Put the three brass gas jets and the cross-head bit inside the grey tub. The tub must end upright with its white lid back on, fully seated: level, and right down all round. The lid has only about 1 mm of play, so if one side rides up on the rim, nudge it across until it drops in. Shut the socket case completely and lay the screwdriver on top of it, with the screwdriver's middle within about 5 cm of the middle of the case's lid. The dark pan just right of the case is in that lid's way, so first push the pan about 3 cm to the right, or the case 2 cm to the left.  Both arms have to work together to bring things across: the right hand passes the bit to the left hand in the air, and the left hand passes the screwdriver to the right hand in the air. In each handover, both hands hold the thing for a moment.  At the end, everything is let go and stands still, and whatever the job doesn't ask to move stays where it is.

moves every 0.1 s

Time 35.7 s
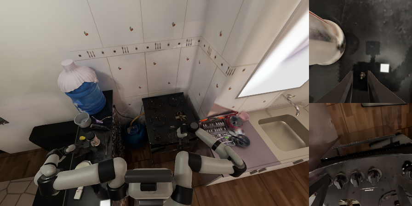C551 R537746356505600501400505504089e594682296 L366749343538590522523514404019e387652276

L499504499
L499503499
L498502499
L498501499
L498501499
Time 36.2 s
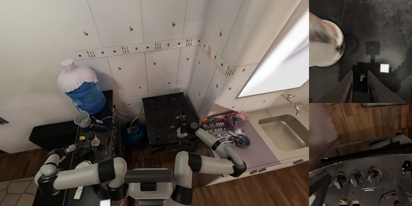C551 R537746356505600501400505504089e594682296 L366749343538590522523514404019e387653276

L498501499
hold
hold
hold
